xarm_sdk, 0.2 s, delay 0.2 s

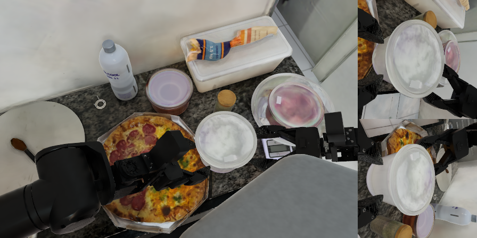R 277 -178 131, 42 75 -52, 87 -49 0, 57. L 299 -53 126, 11 -77 -63, -99 -15 1, 58. Camera 151 62 754, 39 -14 -91, -33 -94 0
right.set_servo_cartesian([277.2, -178.5, 131.3, -179.8, -58.8, 60.7])
right.set_gripper_position(527)
left.set_servo_cartesian([298.7, -52.5, 125.7, 179.4, -51.0, -81.0])
left.set_gripper_position(532)

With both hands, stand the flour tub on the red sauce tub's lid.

right.set_servo_cartesian([295.8, -160.5, 147.1, -180.4, -59.9, 62.7])
right.set_gripper_position(506)
left.set_servo_cartesian([313.0, -46.3, 139.9, 179.6, -52.0, -81.2])
left.set_gripper_position(508)
